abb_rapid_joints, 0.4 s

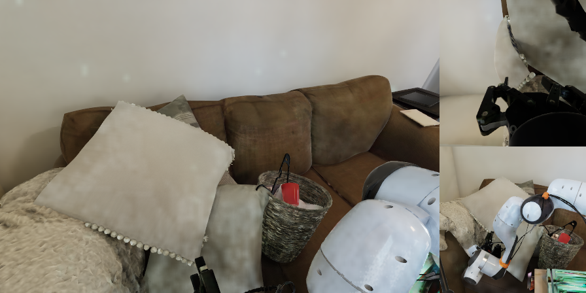R joints 70 82 16 -72 -110 76 66, 352 585 415, 99 -11 8, 9 10 -99, 88. Camera 71 717 1019, 69 -44 -57, -51 -86 6
MoveAbsJ [70.4,82.3,16.0,-71.6,-110.1,76.2,66.1], vmax, fine, tool0;
g_MoveTo 88.2;

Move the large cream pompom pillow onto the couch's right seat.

MoveAbsJ [66.9,80.4,14.3,-72.6,-111.6,80.7,66.3], vmax, fine, tool0;
g_MoveTo 48.0;
